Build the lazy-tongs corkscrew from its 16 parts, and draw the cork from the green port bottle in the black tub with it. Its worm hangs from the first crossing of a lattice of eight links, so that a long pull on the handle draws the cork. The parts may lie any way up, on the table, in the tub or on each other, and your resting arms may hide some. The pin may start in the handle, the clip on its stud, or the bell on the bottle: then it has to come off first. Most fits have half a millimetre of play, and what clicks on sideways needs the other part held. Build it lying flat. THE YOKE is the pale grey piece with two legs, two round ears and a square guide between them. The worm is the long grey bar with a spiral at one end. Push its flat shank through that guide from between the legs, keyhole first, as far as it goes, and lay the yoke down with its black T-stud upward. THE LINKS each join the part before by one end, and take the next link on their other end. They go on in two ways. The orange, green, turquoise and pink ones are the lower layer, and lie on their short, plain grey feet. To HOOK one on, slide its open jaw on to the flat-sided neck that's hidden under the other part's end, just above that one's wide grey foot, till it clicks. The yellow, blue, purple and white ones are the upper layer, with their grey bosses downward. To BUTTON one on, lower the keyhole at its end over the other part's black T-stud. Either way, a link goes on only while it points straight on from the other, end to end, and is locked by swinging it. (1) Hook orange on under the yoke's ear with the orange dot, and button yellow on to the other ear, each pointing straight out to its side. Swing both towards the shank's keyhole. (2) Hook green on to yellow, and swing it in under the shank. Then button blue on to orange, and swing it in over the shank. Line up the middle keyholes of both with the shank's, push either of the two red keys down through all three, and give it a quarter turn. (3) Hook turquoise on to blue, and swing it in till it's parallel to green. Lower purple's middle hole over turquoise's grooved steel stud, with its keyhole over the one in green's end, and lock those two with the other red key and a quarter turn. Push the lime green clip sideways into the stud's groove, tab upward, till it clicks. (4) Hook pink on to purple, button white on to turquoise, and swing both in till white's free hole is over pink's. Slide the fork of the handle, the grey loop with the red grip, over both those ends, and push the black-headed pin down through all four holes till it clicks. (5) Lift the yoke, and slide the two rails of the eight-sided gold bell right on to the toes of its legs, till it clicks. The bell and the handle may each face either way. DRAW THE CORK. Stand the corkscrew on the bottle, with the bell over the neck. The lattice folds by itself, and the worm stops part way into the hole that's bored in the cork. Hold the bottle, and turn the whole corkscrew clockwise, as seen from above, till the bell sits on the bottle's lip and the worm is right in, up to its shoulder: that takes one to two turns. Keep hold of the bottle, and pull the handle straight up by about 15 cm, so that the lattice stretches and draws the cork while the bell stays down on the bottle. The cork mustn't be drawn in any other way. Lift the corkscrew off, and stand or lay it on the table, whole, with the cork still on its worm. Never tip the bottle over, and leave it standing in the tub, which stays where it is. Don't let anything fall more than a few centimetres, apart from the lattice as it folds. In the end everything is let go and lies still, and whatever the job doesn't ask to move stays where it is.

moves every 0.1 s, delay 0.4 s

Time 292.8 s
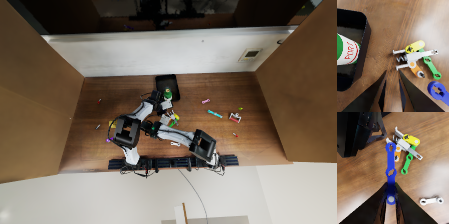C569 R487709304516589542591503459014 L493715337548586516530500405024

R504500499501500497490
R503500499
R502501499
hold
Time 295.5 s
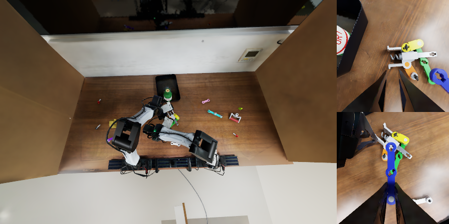C569 R494712300523588541591495459014 L493718332545587520543498410024

R501491500502500504490 L502502507
R500492500502500504490 L502503507
R500492500502500504490 L502505507
R500492500502500504490 L502506506
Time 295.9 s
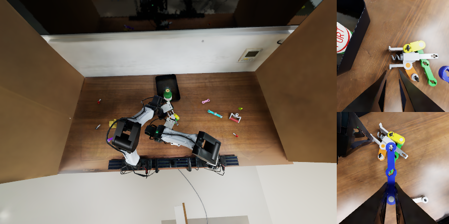C569 R497711298523588541591495459014 L493718332545587521546498411024

R500492501501500503490 L501508506
R500496501 L501508505
L500508505
L500506505
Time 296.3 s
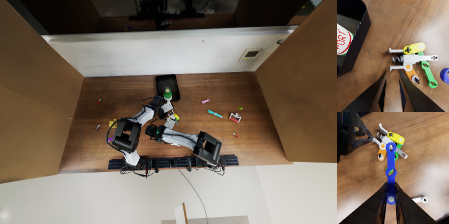C569 R497711298522588541591497459014 L494718333545586522546499411024

L499506505
L499506505
L499506505
L499504504
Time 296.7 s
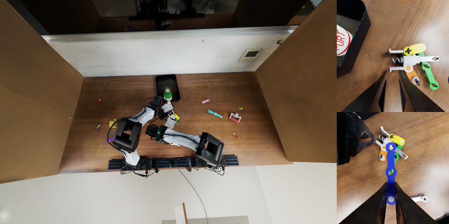C569 R497709298520588542591499459014 L494718333545586522546499411024

L500501504
L500499504
L501498503
L501498503
L501497503
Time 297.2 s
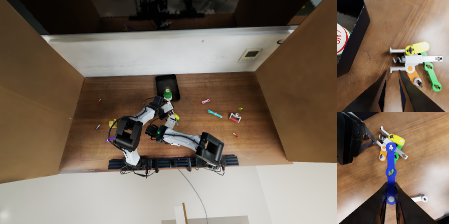C569 R497709298520588542591499459014 L494720334544587522546499411024

L501497503
L501498503
L501497503
L501498502
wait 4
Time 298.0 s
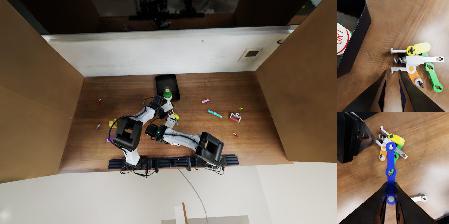C569 R497709298520588542591499459014 L494720334544587523547499412024

L500500501
L500501501
L500502502
L501503501
L501502501
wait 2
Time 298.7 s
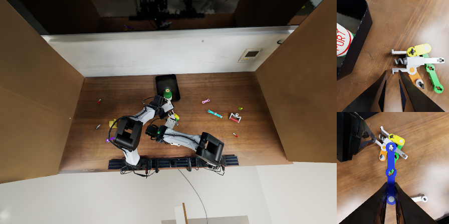C569 R497709298520588542591499459014 L494720335544587523547500412024

hold
L500500501501499500476
L500500501501499500476
L499501499500499500494
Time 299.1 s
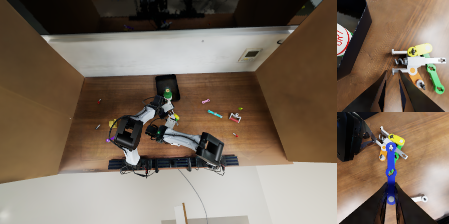C569 R497709298520588542591499459014 L495720335544587523547499412024

L500501498
L500501498
L500501498
L499501498
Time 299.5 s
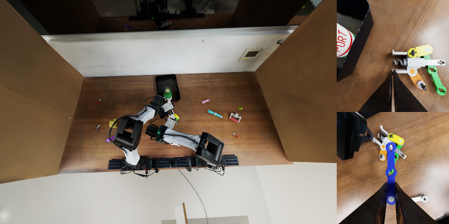C569 R497709298520588542591499459014 L495720336544586524547500412003

L499501498
L499501497
L499501497
L499501497
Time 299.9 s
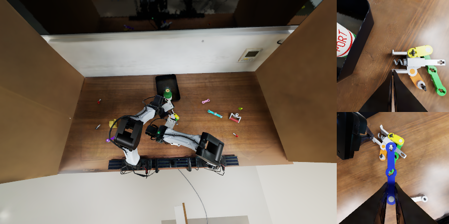C569 R497709298520589542591499459014 L495720336544586524548500412003

L499501497
L499501497
L499501497
L499501497
L500501501499506501497
L501501505499511501497
L504500510500516501497
L508501515501520500497
L508501516502521499497
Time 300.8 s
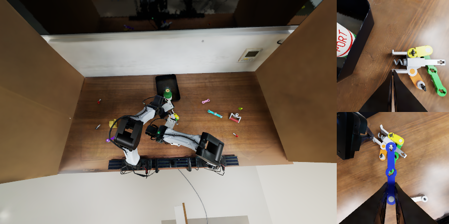C569 R497709298520589542591499459014 L495720336545586525548500412003

L508502516502521499497
L506502512502516499497
L506502512503515499497
L506502511502515499497
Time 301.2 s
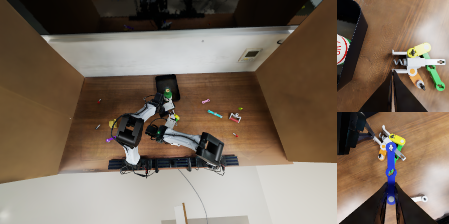C569 R497709298520589542591499459014 L496720337546587516535499407003

L506502511501514499497
L506502511501515498497
L507502512502515498497
L506502512502514498497
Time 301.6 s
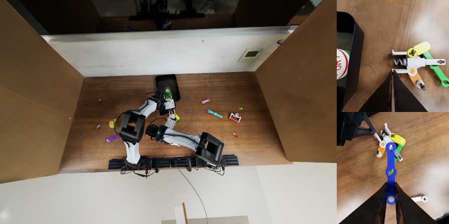C569 R497709298520589542591499459014 L498720339548587509520499402003

L505502510502510498497
L503502508502506499497
L501502506501504499497
L501502506
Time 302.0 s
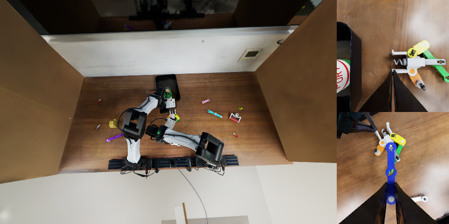C569 R497709298520589542591499459014 L500720341549587502507498400003

L501502506
L500502505
L499501504
L498501503
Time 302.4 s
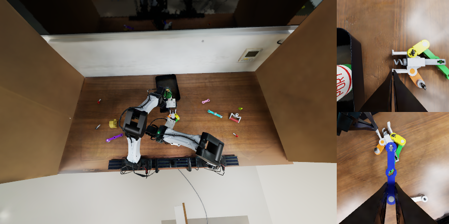C569 R497709298520589542591499459014 L500720341549587501502500400003

L498501502
L498501502
L498501502
L498501501
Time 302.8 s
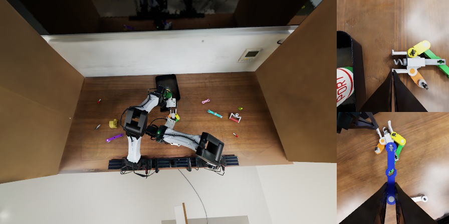C569 R497709298520589542591499459014 L501720342550586499500500400003

L498501501
L498501501
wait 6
R494504505500497500490
R489508511500494500490
R480515516500489499490
R475522521499485497490
R476528519499485496490
R480528516499487496490
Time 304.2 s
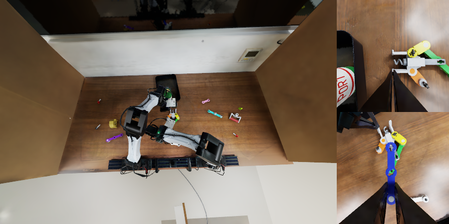C569 R495709299517589543592501461014 L501720343550586500500500400003

R488523509499491497490
R493521505499495497490
R497514503499498498490
R500512501498499497490
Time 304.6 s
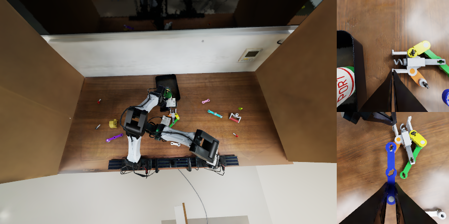C569 R488715304511588546596502472014 L501720343550586500500500400003

R503510500498500498490
R505509500
R507509499
R510509498499500497490
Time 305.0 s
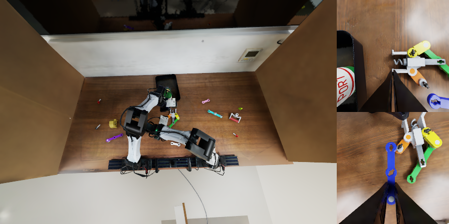C569 R486719306509588546598502478014 L501720343550586500500500400003

R511508497
R510505498
R511503499
R513502498
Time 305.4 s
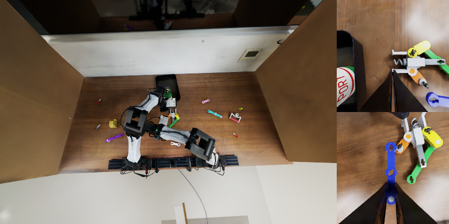C569 R486720306509588546598501478014 L501720343550586500500500400003

R514502498
R514503498
R511501499
R509500499
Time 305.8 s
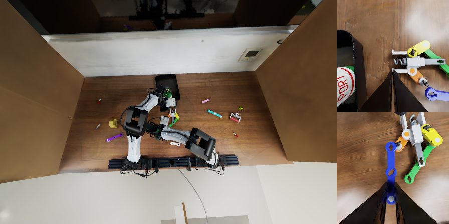C569 R488721305509588546598501479014 L501720343550586500500500400003

R507499500
R506497499
R504495500499503499490
R502493500499505500490
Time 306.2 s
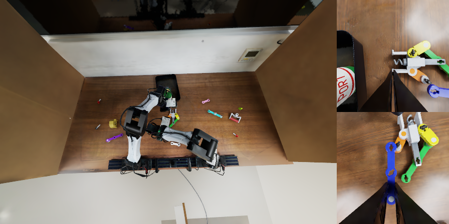C569 R489721304509588546598501480014 L501720343550586500500500400003

R499491502500507501490
R495490503501509502490
R493491504501507503490
R494495504502506503490
R497499503501504501490
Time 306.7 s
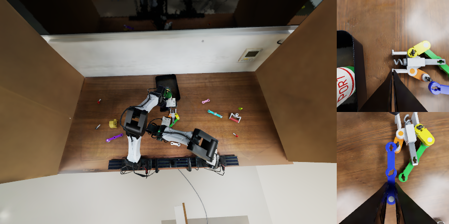C569 R491720304512589545598498479014 L501720343550586500500500400003

R497499503501503500490
R497499503
R497499503
R498501503
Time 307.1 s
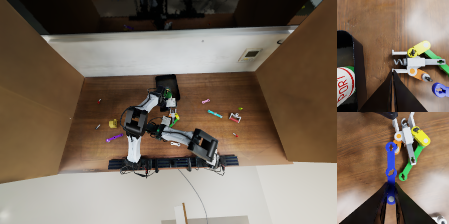C569 R490718304512589544597500474014 L501720343550586500500500400003

R501503502
R501502501
hold
hold
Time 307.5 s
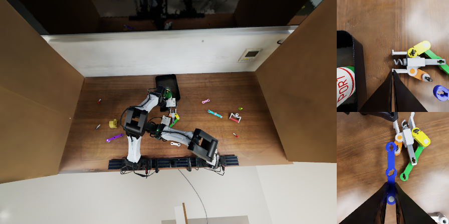C569 R489717305512589545596501473014 L501720343550586500500500400003

hold
hold
hold
hold
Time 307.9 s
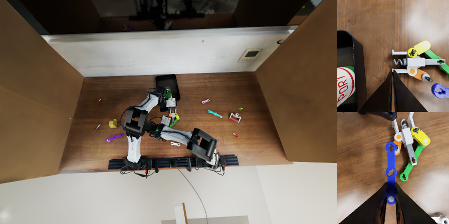C569 R490718305513589545596500472014 L501720343550586500500500400003

R501501503500506500490
R501502505499512500490
R500502505500511502490
R499502506501513503490
R500502506501516502490
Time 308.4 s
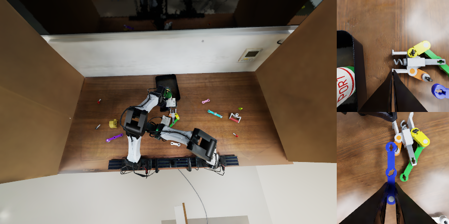C569 R490718305514588545596500471014 L501720343550586500500500400003

R499502505501513502490
R500502504501508502490
R502500502500504502490
R501499502
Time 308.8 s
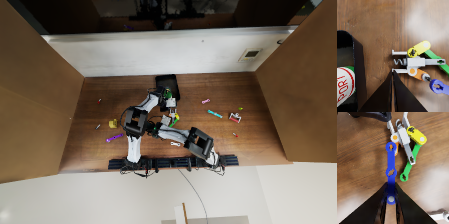C569 R490718306519589542592498461014 L501720343550586500500500400003

hold
hold
hold
hold
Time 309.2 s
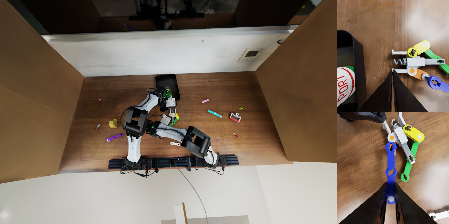C569 R489719307522588541589500454014 L501720343550586500500500400003

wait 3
R499501499499500500490
R499501499498500499490
hold
R499503500
R501504499
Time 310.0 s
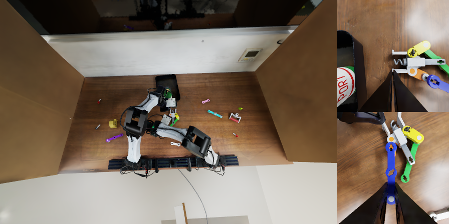C569 R490719307522588541588500453014 L501720343550586500500500400003

R501504499
R501502499
hold
hold
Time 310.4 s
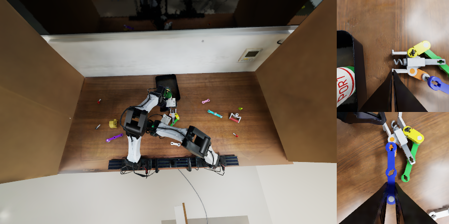C569 R489719307522589540588500453014 L501720343550586500500500400003

hold
R500501500
R500502500
R500503500
R499503500
R500503500
R499504500
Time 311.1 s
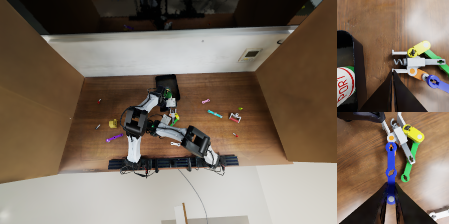C569 R489719307523589540588499453014 L501720343550586500500500400003

R500504500
R500505500
R500505500
R500505500
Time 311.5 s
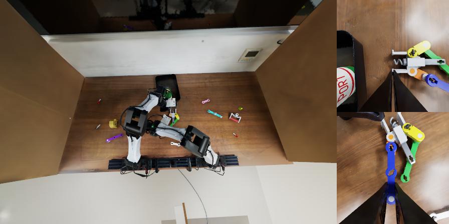C569 R490720307523589539588498453014 L501720343550586500500500400003

R500504500
R500504500
R501504500
R501504500
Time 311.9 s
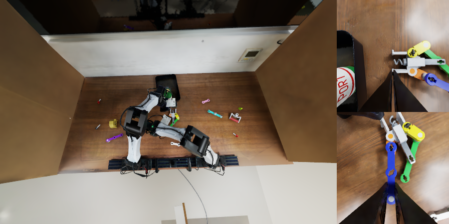C569 R490721307524589539588497453014 L501720343550586500500500400003

R502503499
R503503498
R503503498
R503503498
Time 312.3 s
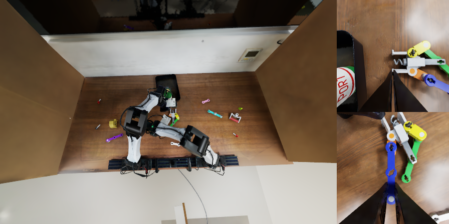C569 R489721307523589540588498453014 L501720343550586500500500400003

R502501499
hold
hold
hold
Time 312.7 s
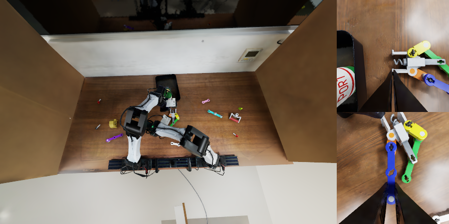C569 R489722307523589539588498453014 L501720343550586500500500400003

R500501500499499499490
R501503500499498499490
R501504500
R502505500499497499490
R502504500499497499490
R501503500
R502502500
R502502500
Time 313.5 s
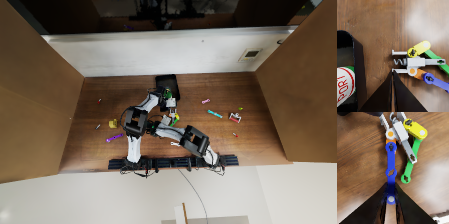C569 R490722307523589539589498454014 L501720343550586500500500400003

R502502500
R502502500
R502502499
R502502499
